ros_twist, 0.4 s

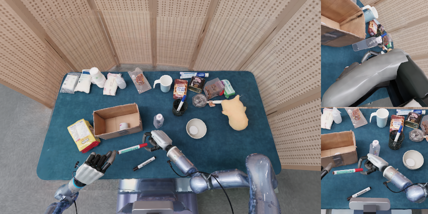R 300 65 127, -35 87 -35, 93 37 -1, 15, tips -10 101 110, -31 118 141, -34 76 91, -46 74 79, -60 76 58. L 251 185 254, 68 -61 -40, 1 -54 84, 50, tips 4 90 122, 20 138 140, 25 79 87, 42 76 78, 55 78 64. Camera 224 -10 866, 36 0 -93, 3 -100 1

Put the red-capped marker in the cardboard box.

right_twist: {linear: {x: -0.003, y: -0.019, z: 0.084}, angular: {x: 0.25, y: 0.15, z: -0.12}}
right_gripper: {position: 0.000}
right_thumb: {thumb_x: 0.000, thumb_y: 0.000, thumb_z: 0.000}
right_index: {index_x: 0.000, index_y: 0.000, index_z: 0.000}
right_middle: {middle_x: 0.000, middle_y: 0.000, middle_z: 0.000}
right_ring: {ring_x: 0.000, ring_y: 0.000, ring_z: 0.000}
right_little: {little_x: 0.000, little_y: 0.000, little_z: 0.000}
left_twist: {linear: {x: 0.000, y: -0.010, z: -0.003}, angular: {x: 0.00, y: 0.00, z: 0.00}}
left_gripper: {position: 0.047}
left_thumb: {thumb_x: 0.000, thumb_y: 0.000, thumb_z: 0.000}
left_index: {index_x: 0.000, index_y: 0.000, index_z: 0.000}
left_middle: {middle_x: 0.000, middle_y: 0.000, middle_z: 0.000}
left_ring: {ring_x: 0.000, ring_y: 0.000, ring_z: 0.000}
left_little: {little_x: 0.000, little_y: 0.000, little_z: 0.000}
